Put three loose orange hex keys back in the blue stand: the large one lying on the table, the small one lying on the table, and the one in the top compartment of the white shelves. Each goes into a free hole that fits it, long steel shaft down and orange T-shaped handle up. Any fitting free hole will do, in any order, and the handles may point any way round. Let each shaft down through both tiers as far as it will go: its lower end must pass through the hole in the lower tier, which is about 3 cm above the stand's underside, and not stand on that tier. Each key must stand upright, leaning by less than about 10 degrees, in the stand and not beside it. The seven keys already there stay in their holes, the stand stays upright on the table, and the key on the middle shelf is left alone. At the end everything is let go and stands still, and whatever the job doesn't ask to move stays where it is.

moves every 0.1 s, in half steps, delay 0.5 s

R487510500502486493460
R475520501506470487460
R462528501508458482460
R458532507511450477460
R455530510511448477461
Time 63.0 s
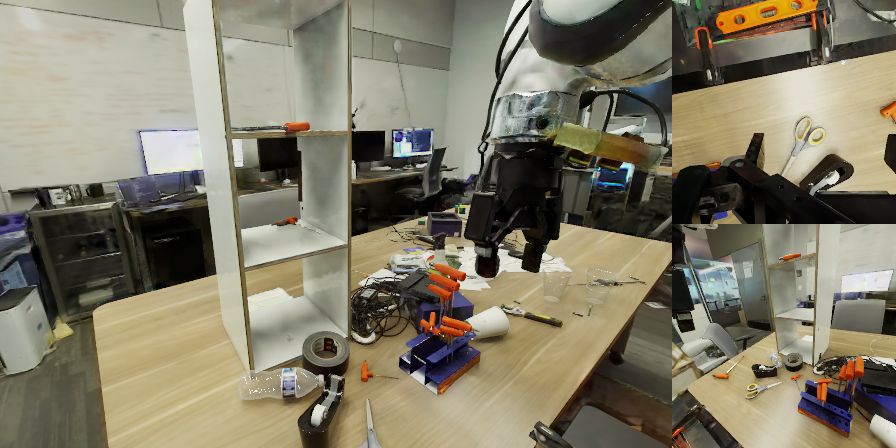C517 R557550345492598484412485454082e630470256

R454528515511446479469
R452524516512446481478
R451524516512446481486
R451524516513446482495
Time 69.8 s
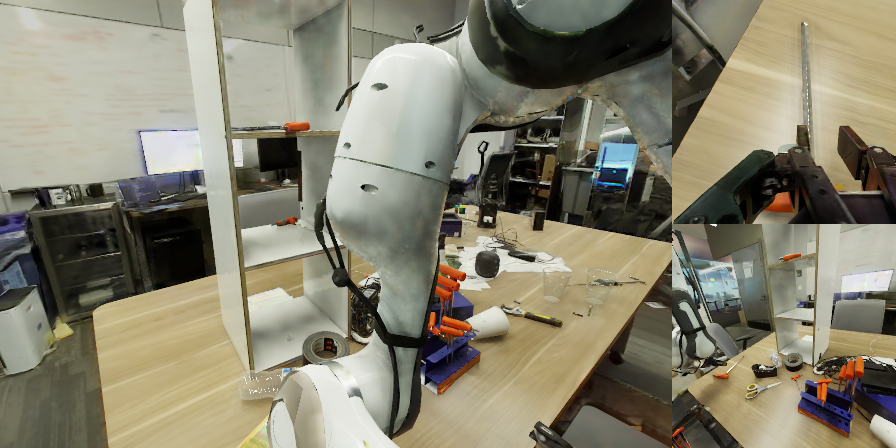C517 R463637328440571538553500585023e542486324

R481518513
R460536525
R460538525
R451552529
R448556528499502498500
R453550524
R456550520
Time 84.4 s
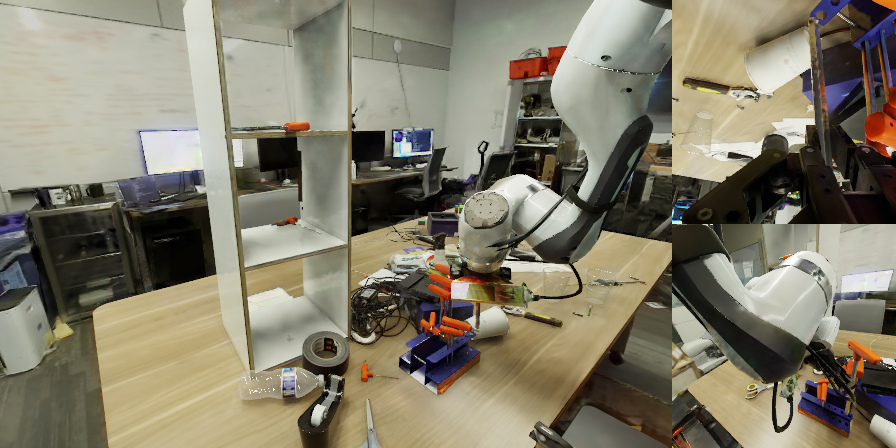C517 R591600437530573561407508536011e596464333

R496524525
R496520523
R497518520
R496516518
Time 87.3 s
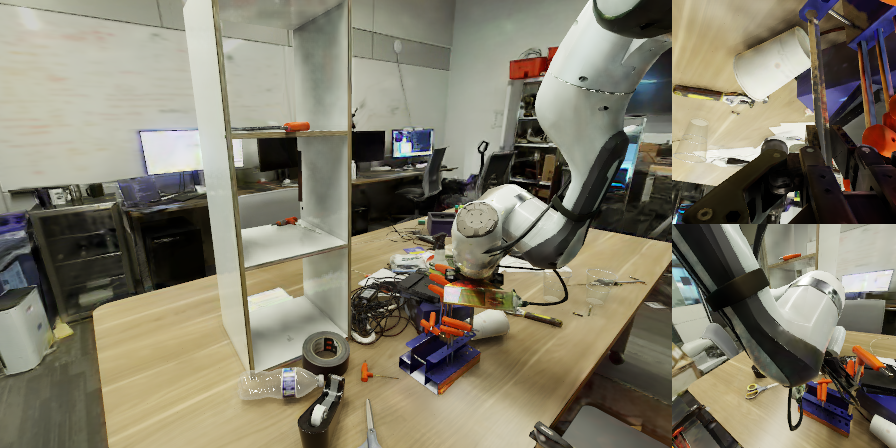C517 R591605442530573561408506538011e596468340

hold
R498502501
R498504501
R498508501
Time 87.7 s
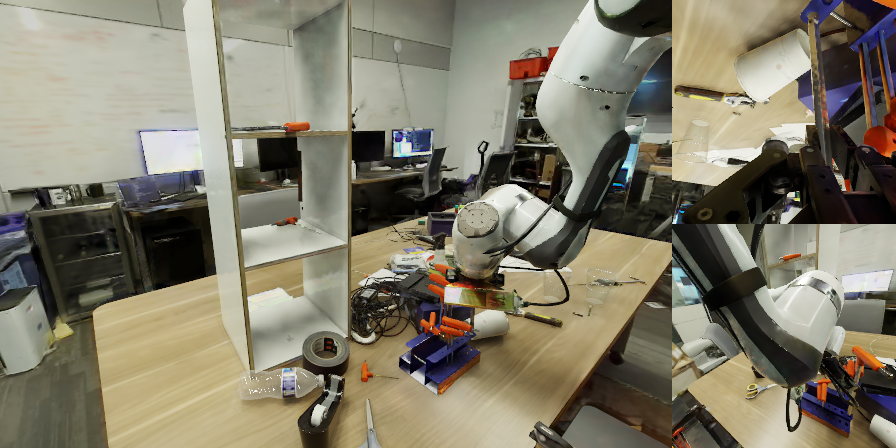C517 R591605441531573561408507538011e596468340

R498510501
R498516501
R498520501
R498520501
R499518503
R497516503
R498516505
R498514505
R498514505
R498514505
R496510508
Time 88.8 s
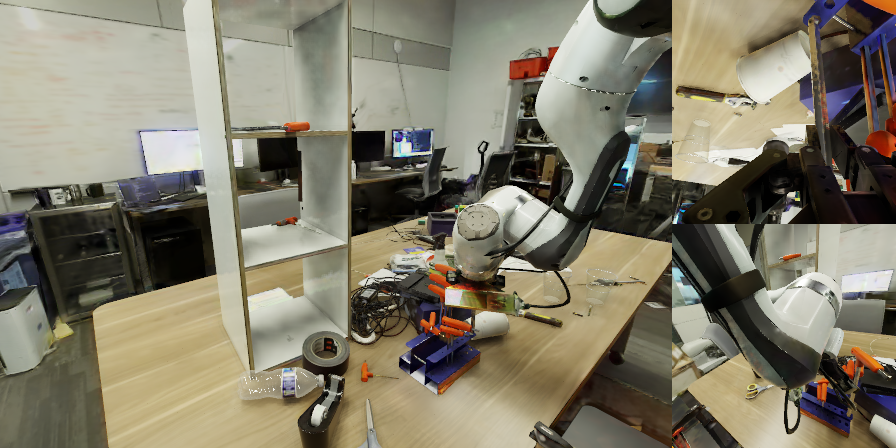C517 R591606441531573561408507538011e596468340

R496508508
R496508506
R497508503
R498506501
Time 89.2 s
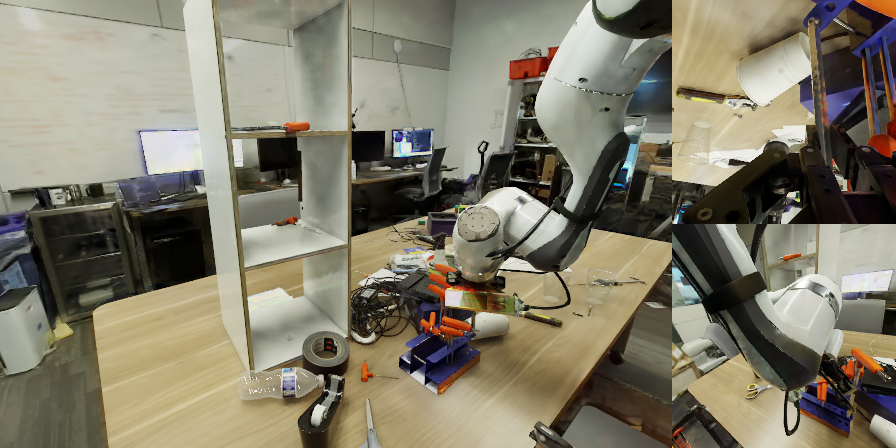C517 R591607440531573561408507539011e596468341

R497506499
R499506498
hold
R499498496
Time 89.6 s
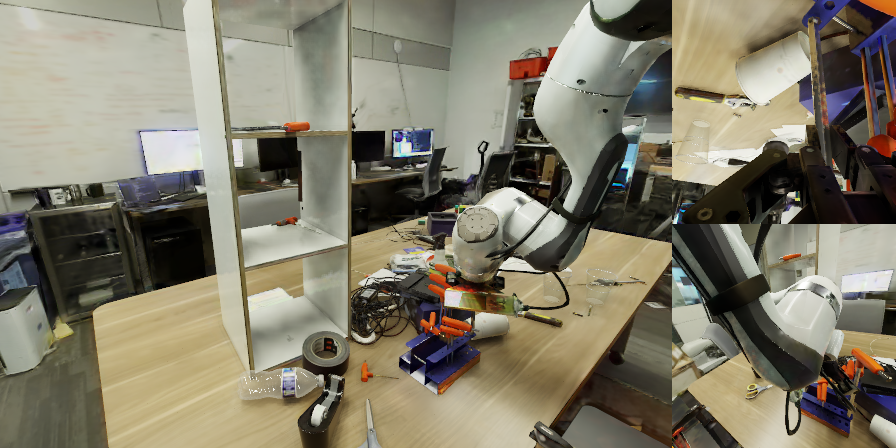C517 R591607441531573561408507538011e596468341

R499494496
R499492498
R499492498
R499492498
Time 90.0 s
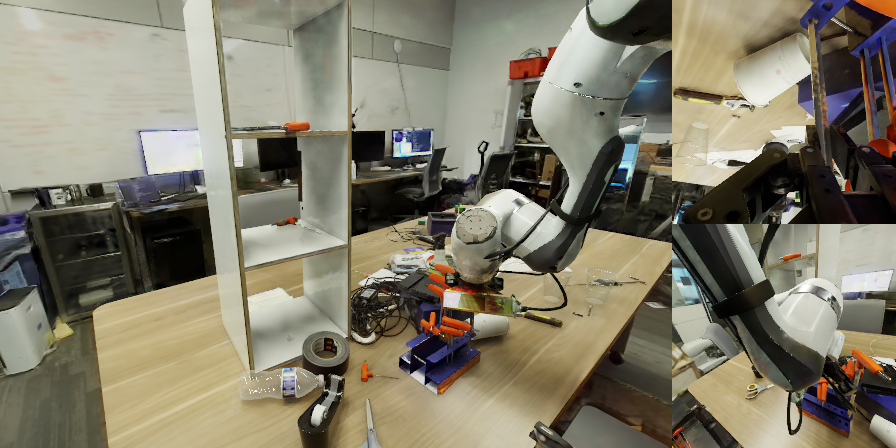C517 R591609442531573561408507539011e596469342

R499492498
R499492498
R499492498
R499492498
R499494496
R500496496
R502498495
R502500495
R502500495
R501502497
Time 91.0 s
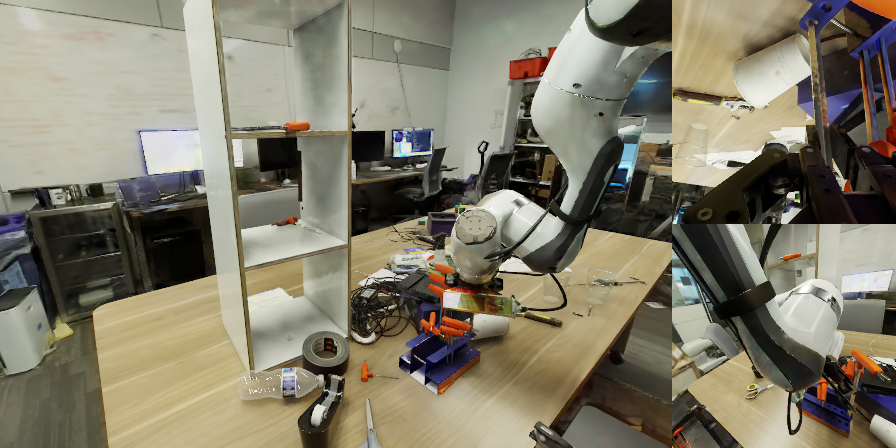C517 R590608442531573561408506538011e596469342

hold
hold
hold
R502508499
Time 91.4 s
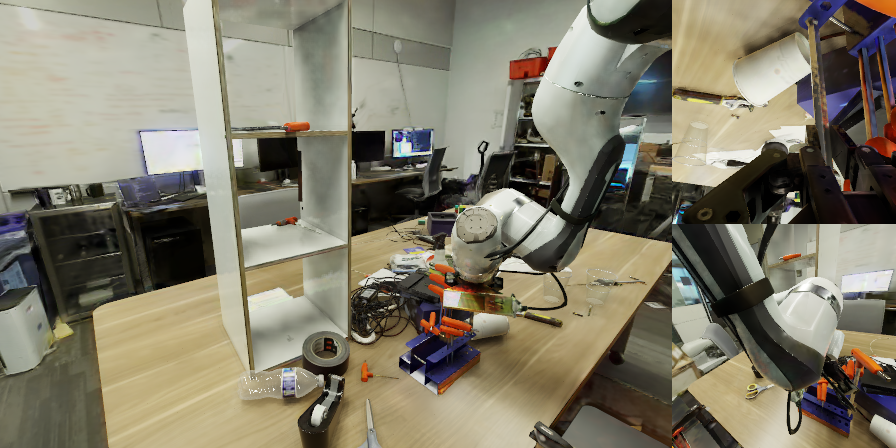C517 R590608442530573561408506538011e596469342

R502514499
R502516499
R502522499
R502528499
R502532499
R504538499
R504542499
R504544499
R503542503
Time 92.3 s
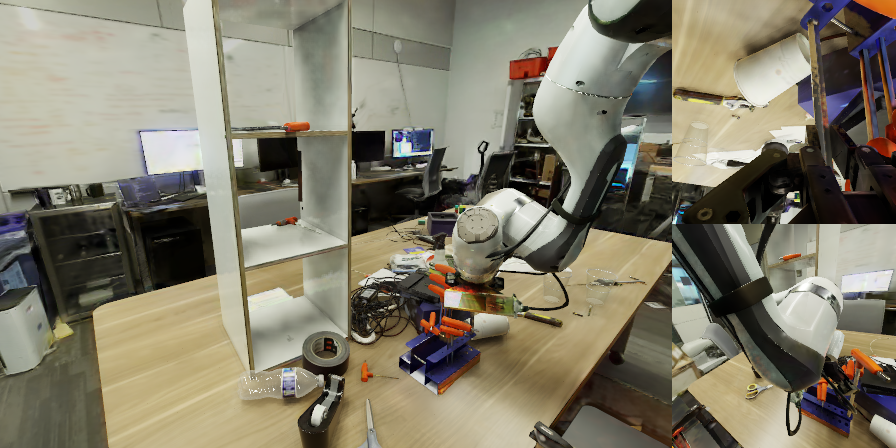C517 R591608441530573561408506538011e596469342

R504538505
R503536507
R503536509
R502536512
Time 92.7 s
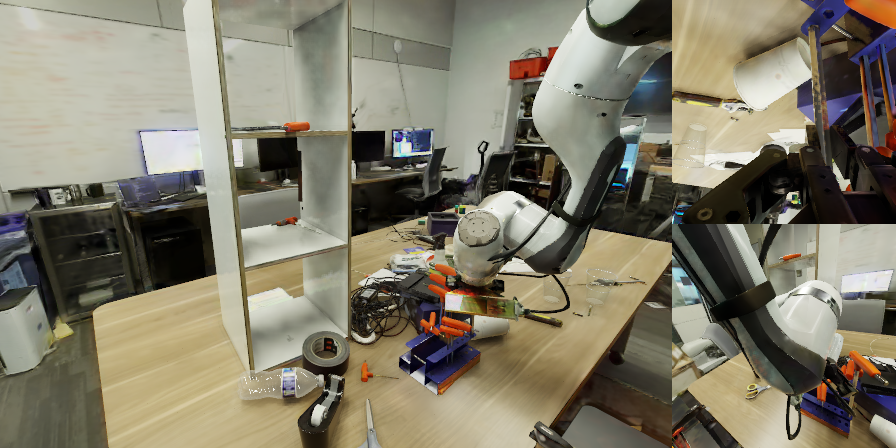C517 R591610440530573561407507537011e596469343

R503532514
R504534516
R504534516
R504530516
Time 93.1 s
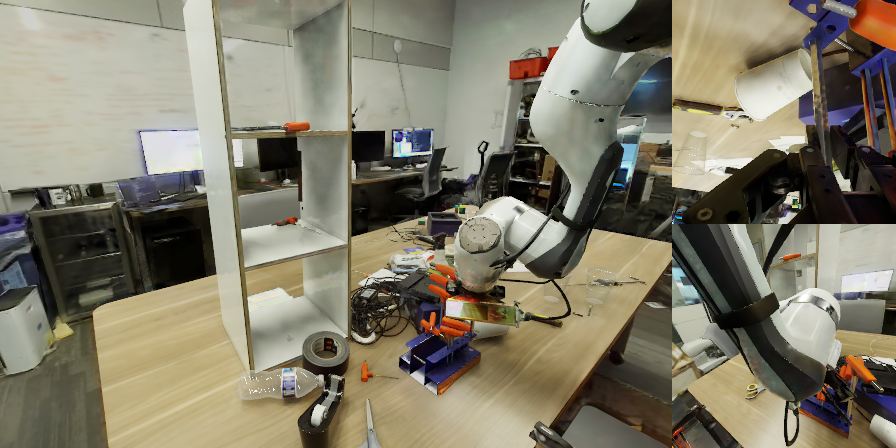C517 R591613439530574560407507537011e596471344

R504530516
R504530516
R504530516
R504534518
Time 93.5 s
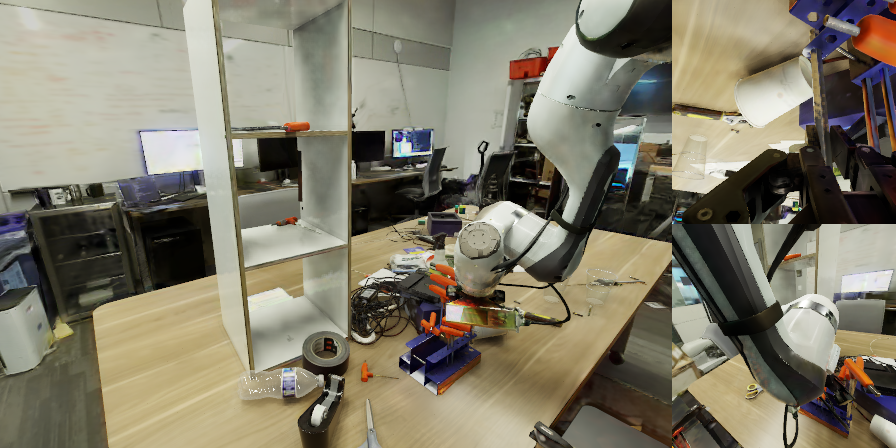C517 R591616438530574560407507537011e596472346

R504534518
R504534518
R504536516
R504542516
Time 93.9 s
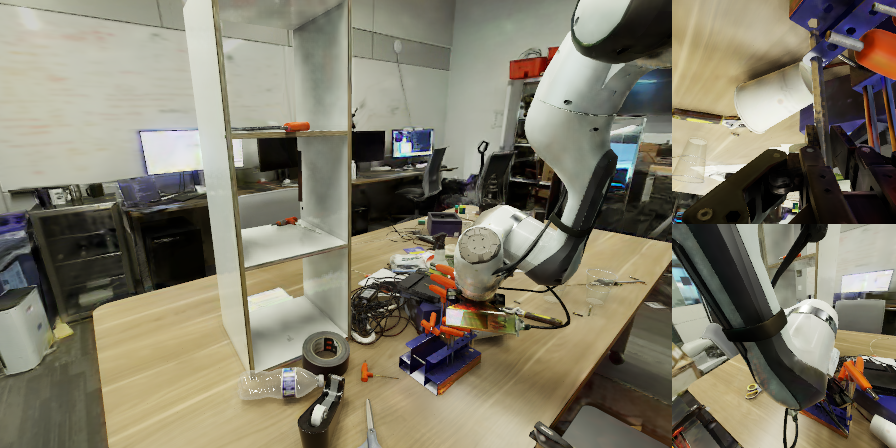C517 R591618438530574560407507537011e596473347

R506544515e511532536
R505550513e513536540
R506556511
R508558510
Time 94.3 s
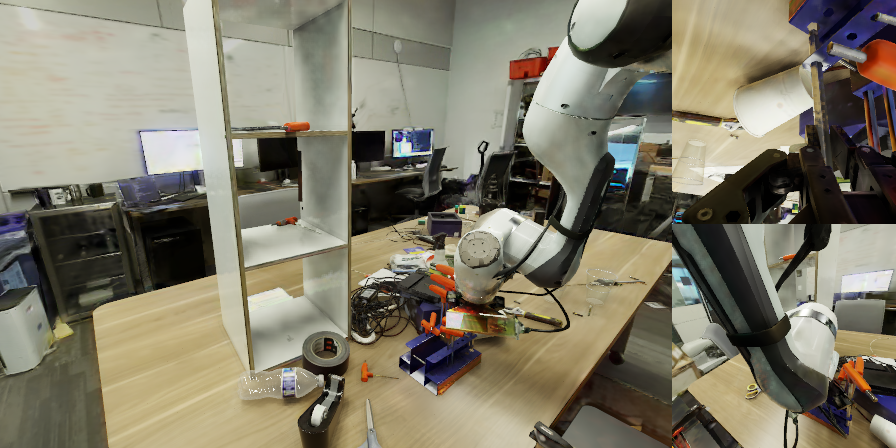C517 R591619438530574560407507537011e596474348

R507564508
R508568505
R508568504
R500500500500500500490
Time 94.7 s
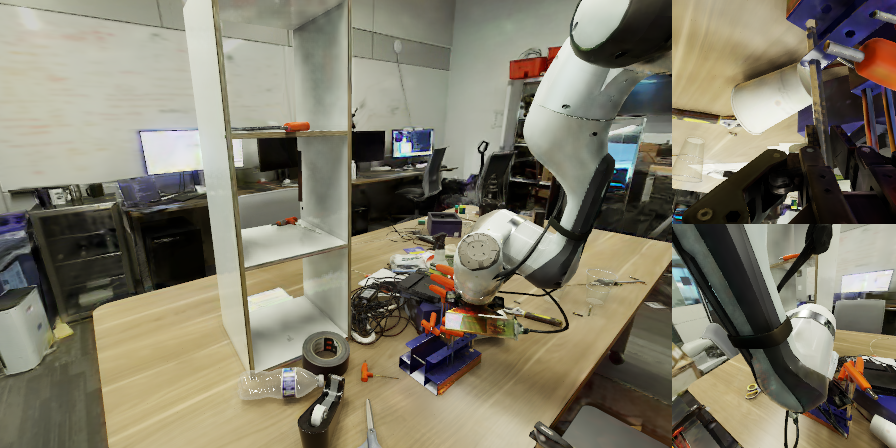C517 R591619439530573562407507537011e596474349

hold
hold
hold
R503498501498502501490
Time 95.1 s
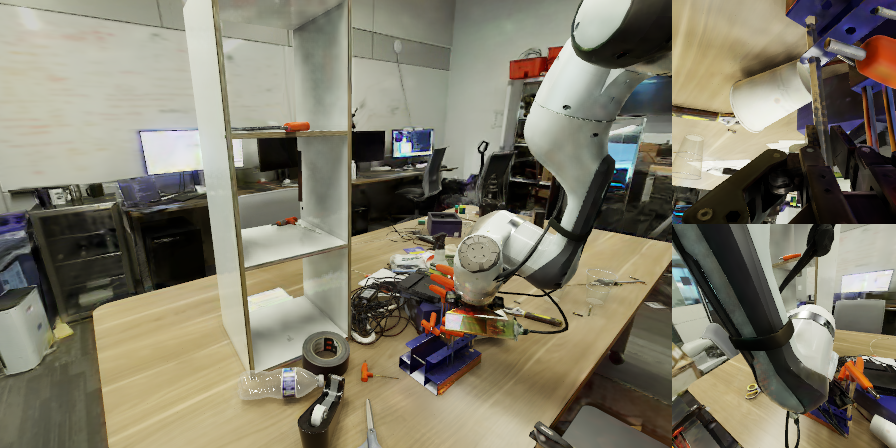C517 R591619440530572563407507537011e597474349

R503496503495504504490
R504494505493504505490
R505494507491506505490
R503494509491506505490
R504496511489506504490
R503498509493504503490
R502500510
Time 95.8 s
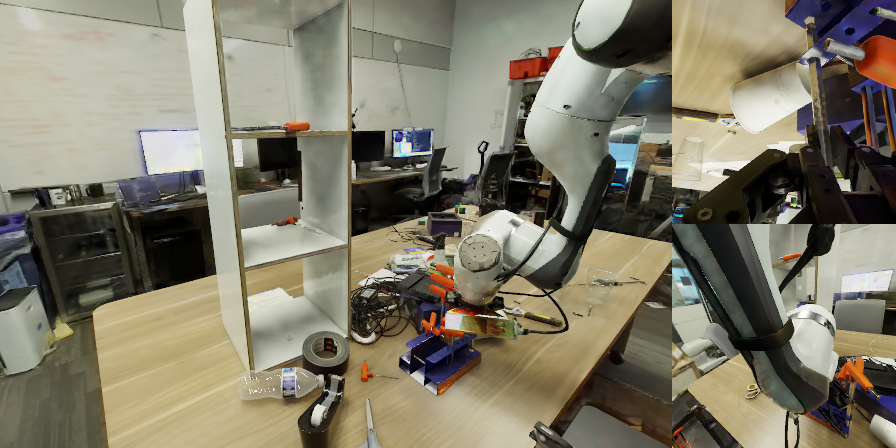C517 R591619439529573561407506537011e597474349

R501500508
R501500508
R501500508
R501500508
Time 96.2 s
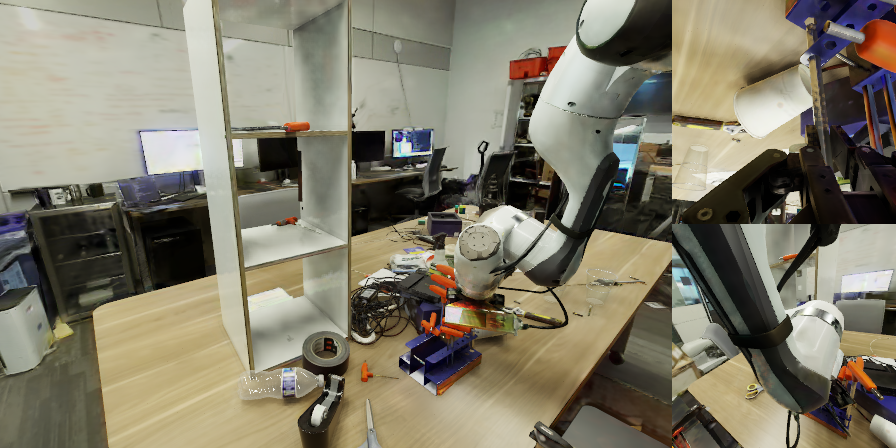C517 R591618439529576558408505539011e598474348

R501502508
R500502506
R500502506
R500504504
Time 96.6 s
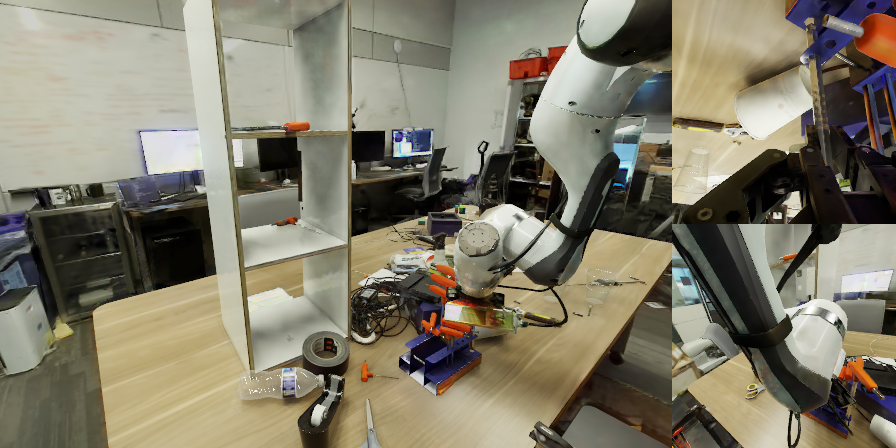C517 R592618440529577557408505540011e598474348

R499504503
R501504502
R501504502
R501504502
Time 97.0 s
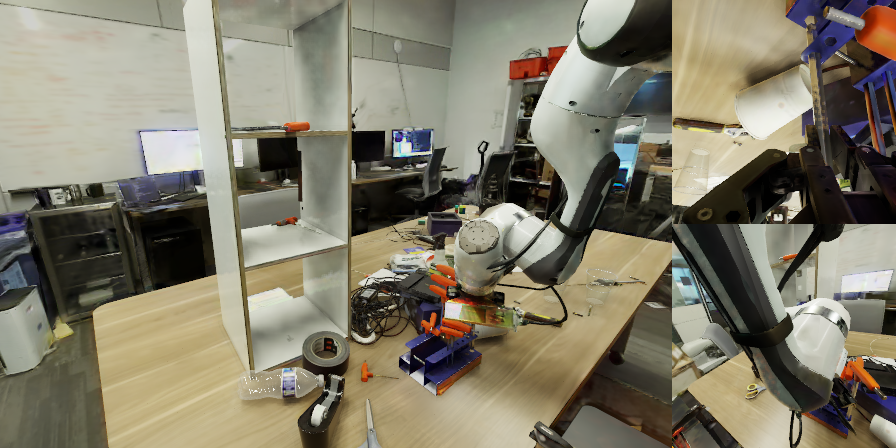C517 R592618440529577556408505540011e598474348

hold
hold
hold
hold
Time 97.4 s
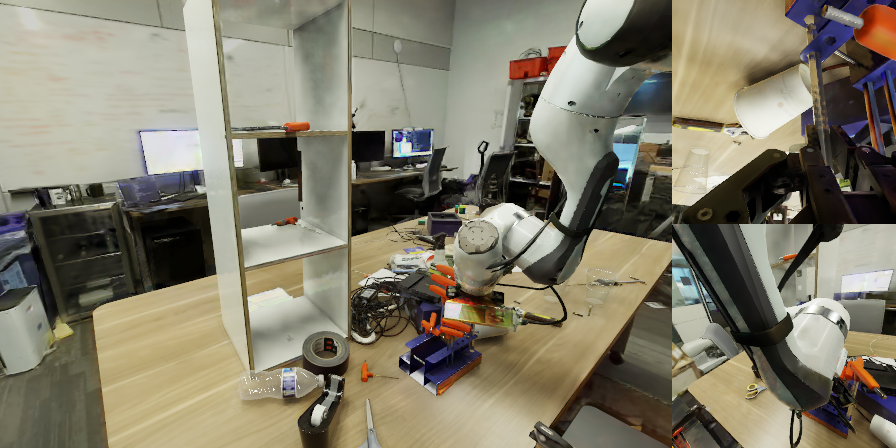C517 R592618440529577557408505540011e598474348

hold
hold
R501498502498502501490
R500496500
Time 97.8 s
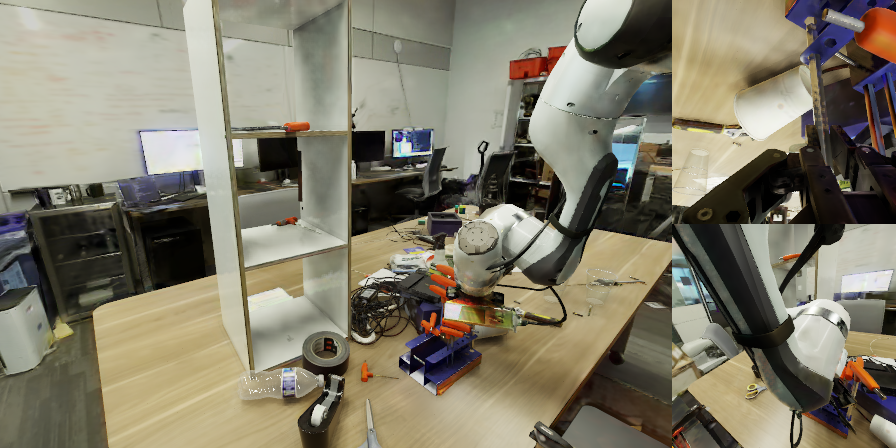C517 R592619440529577556408505540011e598474349

R500498500
hold
R500500500
R500502500
R499506498
R499508498
R499512498
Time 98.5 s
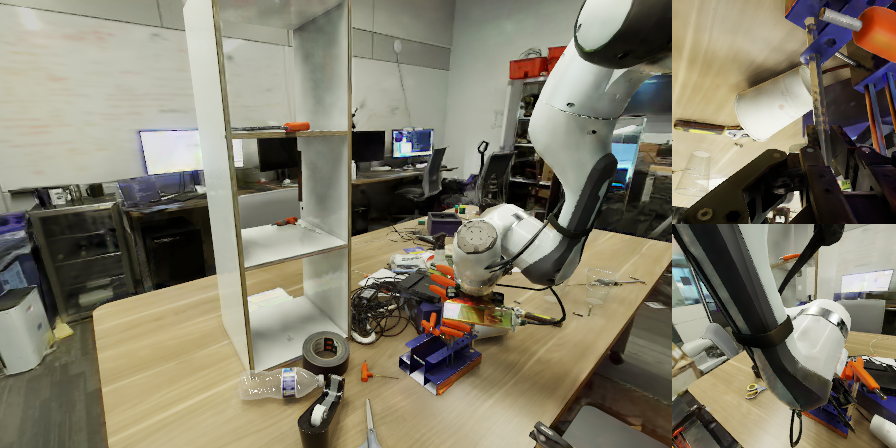C517 R592619440529578556409505541011e598474349

R499516498
R499520498
R501522497
R501524497
R501526497
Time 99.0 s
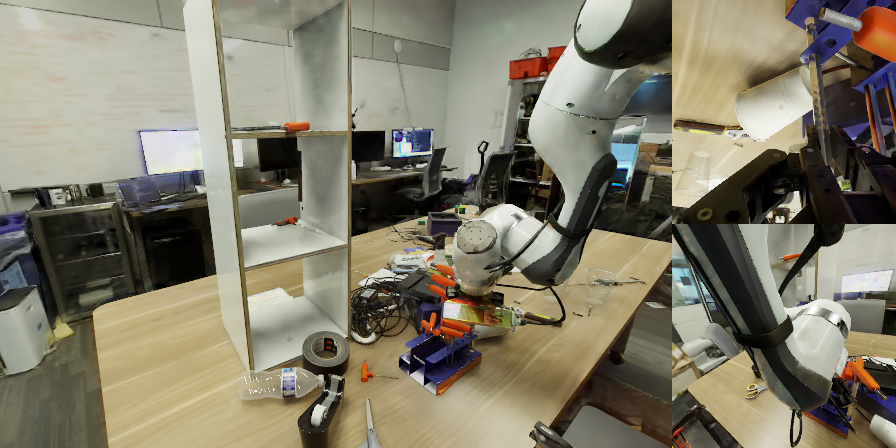C517 R592619440529578556409505541011e598474349

R501522497
R502520499
R502522499
R502518499
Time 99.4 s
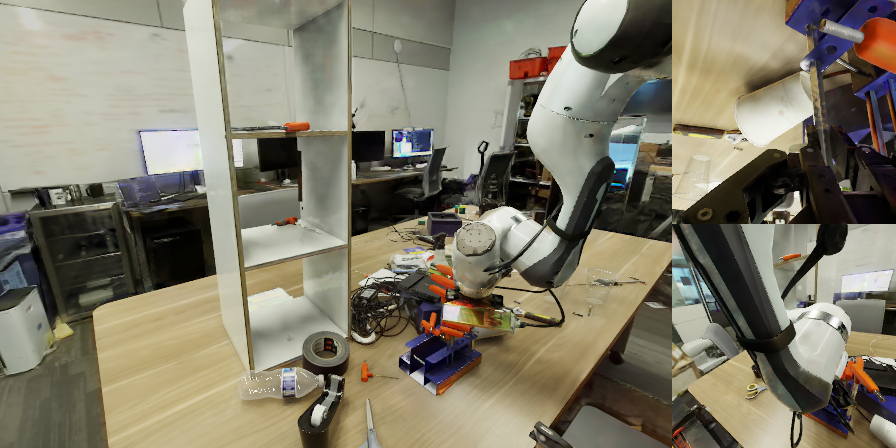C517 R592621440529578555409506541011e598475350

R501520497
R501520497
R501522497
R501522497
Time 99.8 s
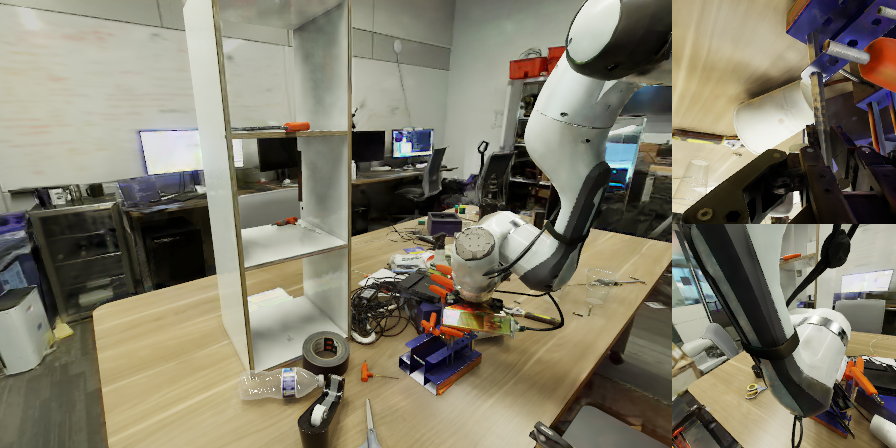C517 R592624440529579554409507540011e598477352

R499518498
R499512498
R499512496
R499512496
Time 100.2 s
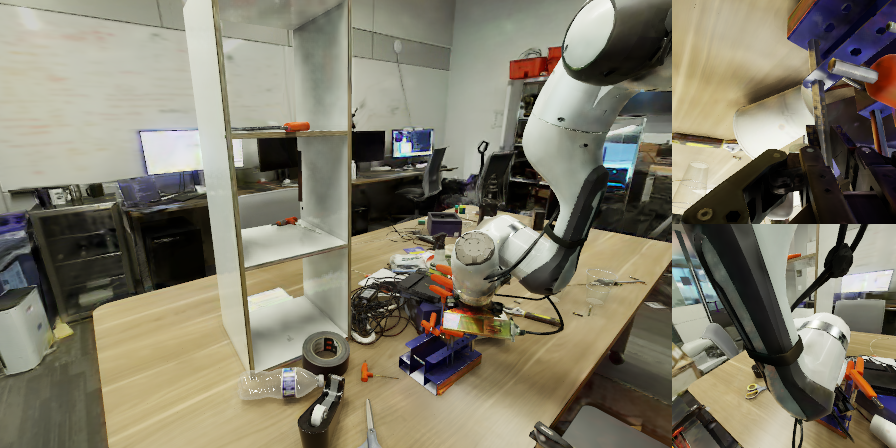C517 R592626440530579554409507540011e598478353

R499512498
R500512496
R500512496
R500512494
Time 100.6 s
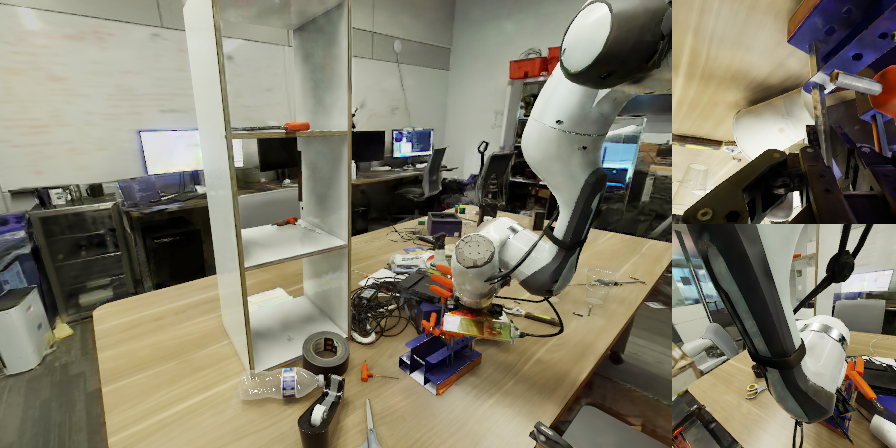C517 R592627440529579554409507540011e598479354

R500512494
R500506494498502501514
R500500494498502501513
R500500494498502501512
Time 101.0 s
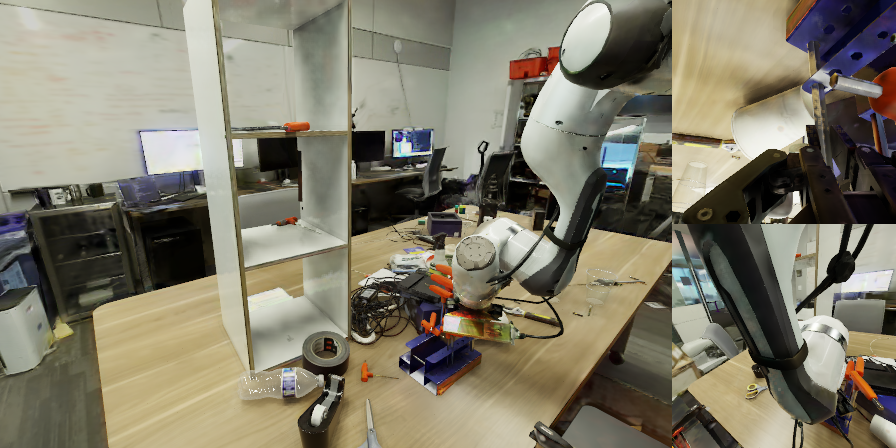C517 R592627440529578556408506540011e598479354

R500500494498502501505
R500500494
R500500494
R500500494
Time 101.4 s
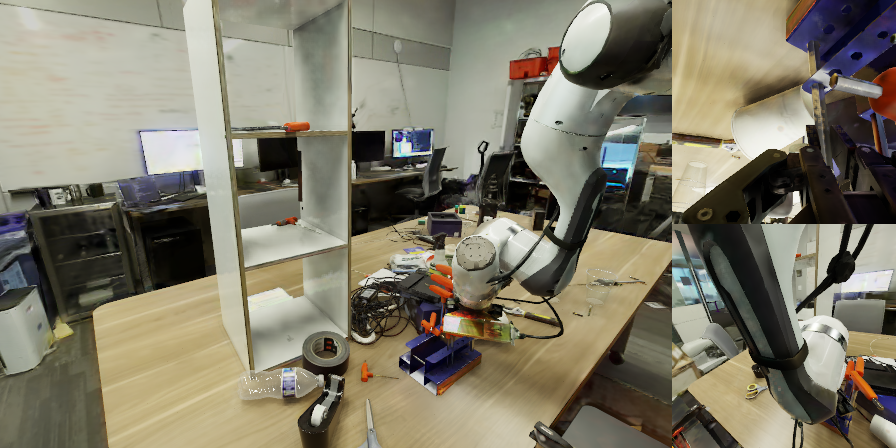C517 R592627440529578556408506540015e598479354

R500500494
R500500494
R500500494
R500500494
R500500494
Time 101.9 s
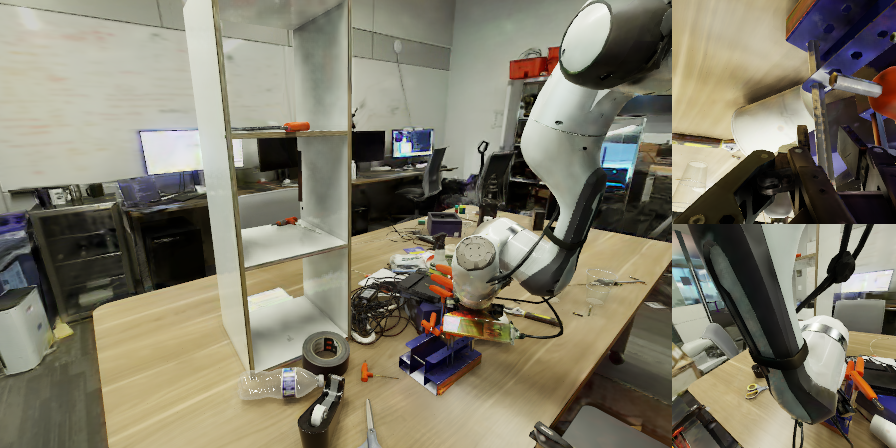C517 R592627440529578556409506540023e598479354

R500500494
R500500496
hold
hold
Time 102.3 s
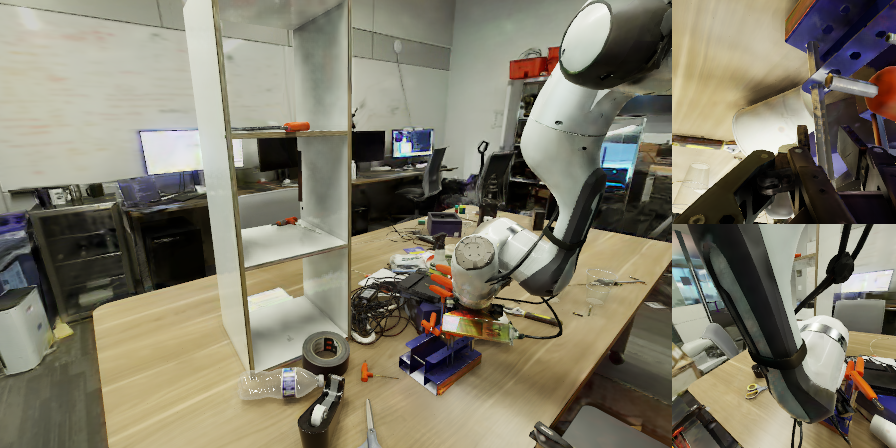C517 R592627440530578555409505541023e598479354

hold
hold
hold
hold
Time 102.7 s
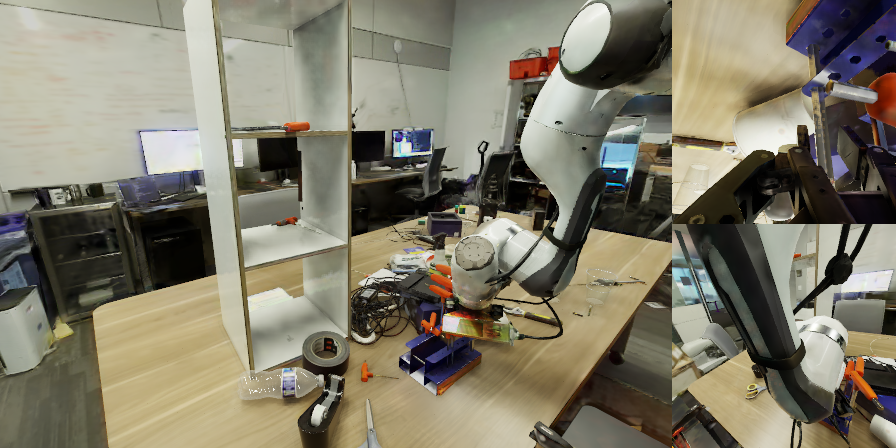C517 R592627440530578555409506541023e598479354

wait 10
R488478479
R476458460
R462434448501504504500
R453418443504506505500
R433402459507514512500
R419394472508522521500
R404388489508528527500
R399388497507532531500
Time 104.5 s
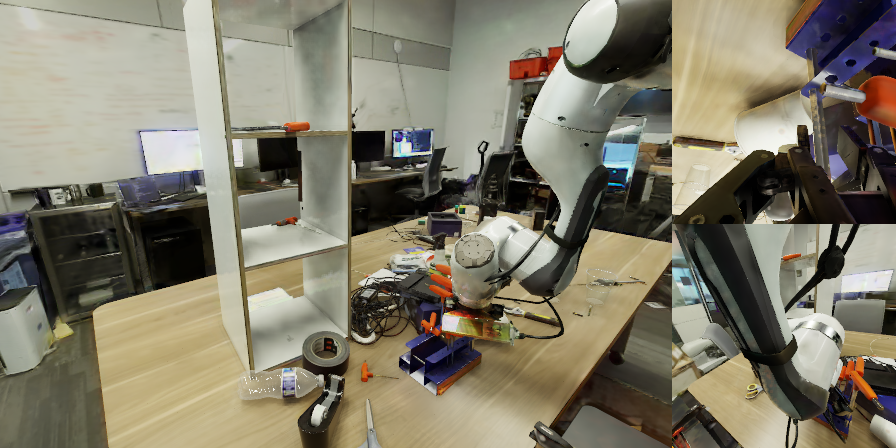C517 R590625437529579554409506541023e598477351

R398390502506534534500
R398392502507534536500
R399396503505534537500
R399396503503534537500
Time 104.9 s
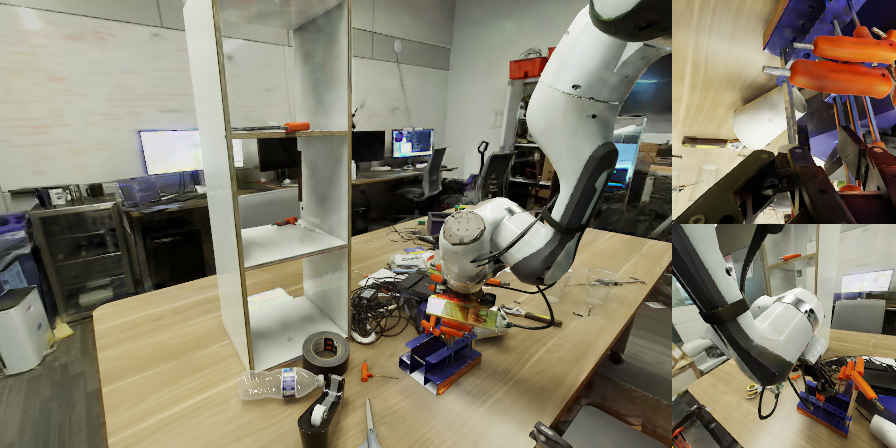C517 R580612432528580553413498549023e595468341

R399398503499532539500
R398396508500532540500
R398394512498532541500
R397394515498532539500
